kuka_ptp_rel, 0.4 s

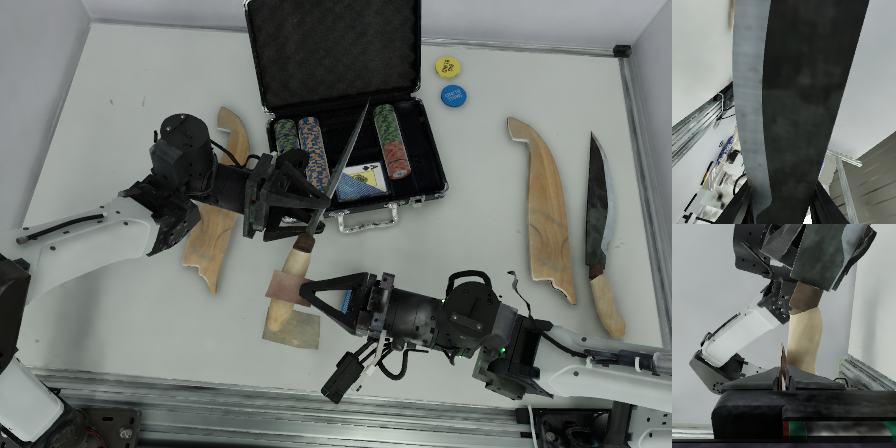R joints 67 87 41 45 -8 -94, 154 34 261, 25 97 -2, 5 -3 -100, 4. L joints -33 105 59 38 72 -105, 266 33 231, -28 -96 -7, 36 -17 92, 42. Camera -5 7 851, 38 0 -92, 1 -100 0

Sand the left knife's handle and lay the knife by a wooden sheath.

R: PTP_REL {A1 -0.03, A2 0.08, A3 0.00, A4 -0.18, A5 1.78, A6 0.55}
R: GRIP(0.0)
L: PTP_REL {A1 -0.12, A2 0.22, A3 0.21, A4 -0.15, A5 0.61, A6 0.29}
L: GRIP(27.2)
